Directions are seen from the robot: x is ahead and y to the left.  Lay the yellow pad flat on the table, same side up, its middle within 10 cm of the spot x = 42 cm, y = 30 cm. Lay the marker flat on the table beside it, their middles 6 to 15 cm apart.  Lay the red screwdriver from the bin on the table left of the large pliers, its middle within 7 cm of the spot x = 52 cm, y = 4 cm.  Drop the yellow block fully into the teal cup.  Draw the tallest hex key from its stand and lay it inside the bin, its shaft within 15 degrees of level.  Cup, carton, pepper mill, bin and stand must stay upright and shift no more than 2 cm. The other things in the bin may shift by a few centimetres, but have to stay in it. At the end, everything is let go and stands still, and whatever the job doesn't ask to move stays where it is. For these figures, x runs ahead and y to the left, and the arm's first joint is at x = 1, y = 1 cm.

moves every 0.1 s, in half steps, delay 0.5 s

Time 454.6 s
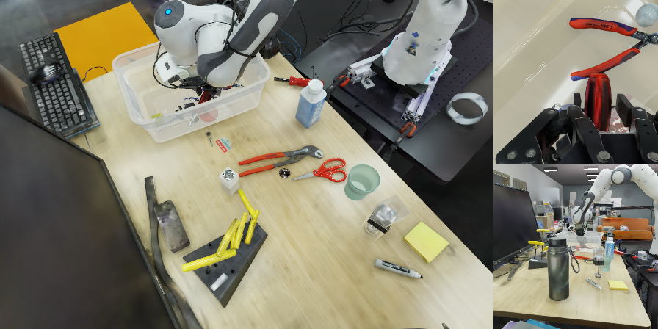C562 R469692412510597522594498467046e559557396

R502500506
R503500505
R505498503500500500460
R504496501500500500460
R502494499500500500460
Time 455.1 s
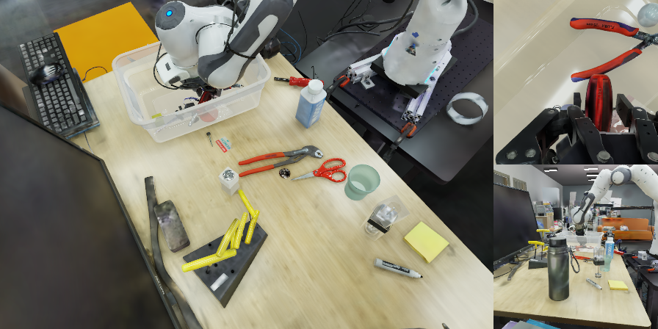C562 R469693412509597522594498467046e558557396

R502494499500500500468
R502494499500500500469
R502494499500500500469
R502494499500500500469
R502494499
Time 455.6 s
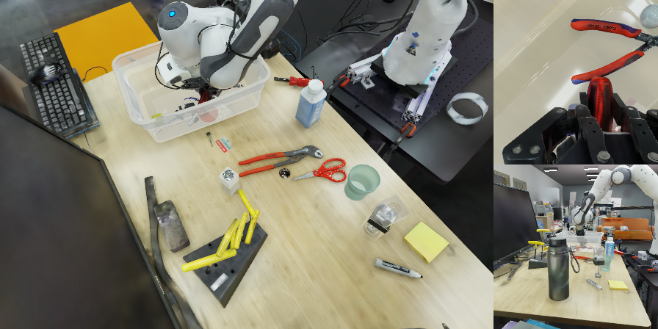C562 R469694413508597523595500467032e558557396

R502494499
R499496498
hold
hold
hold
hold
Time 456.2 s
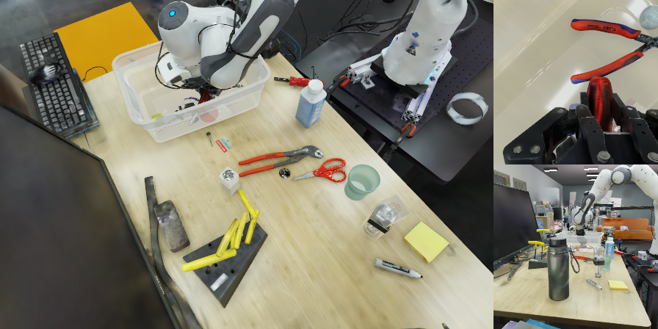C562 R469693413508597523595500468031e559557396

hold
R507488502504500499490
R512474507
R514458505
R512444505
R507436504
R503434503501506498490
R501430502502512499490
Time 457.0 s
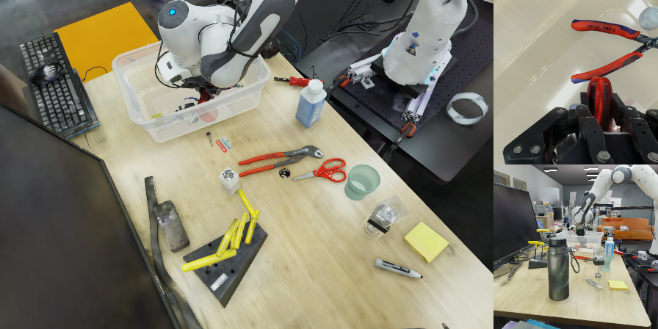C562 R469693413508597523595500468031e559556396

R498428501502516499490
R501418496504528501490
R504410491507538502490
R509398477507550504490
R514390465510558506490
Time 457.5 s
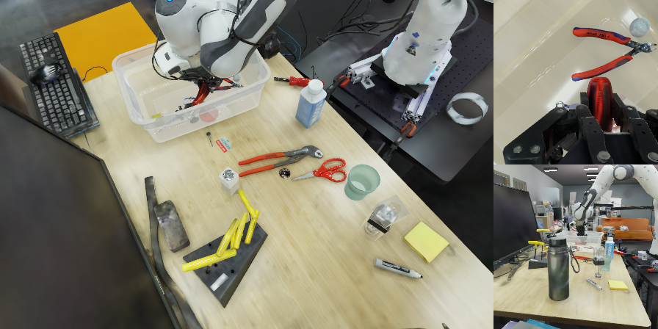C562 R469684413507597523595500469031e562551397

R529394445506558507490
R543400429504556507490
R562420414501548504490
R583440406501542502490
R599460402500538500490
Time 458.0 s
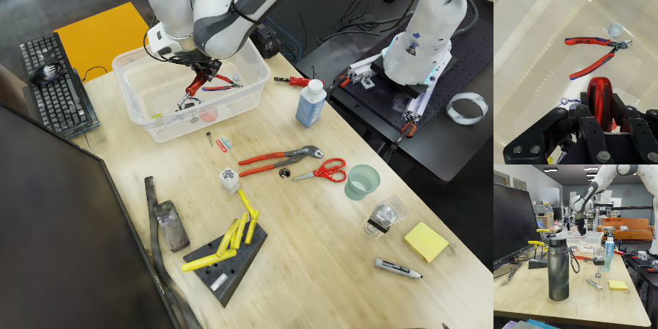C562 R470669411510597522587502452031e568545398

R609474401500534500490
R619486395499534498490
R626492389498534499490
R634506380498534499490
R639518373496536499490
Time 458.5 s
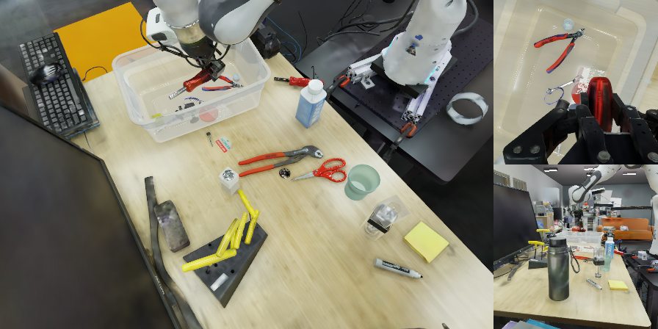C562 R479654396513597519569505428031e578537398

R639536369496536499490
R637548367494538502490
R633560368494538502490
R630566371494538502490
R621572378496538499490
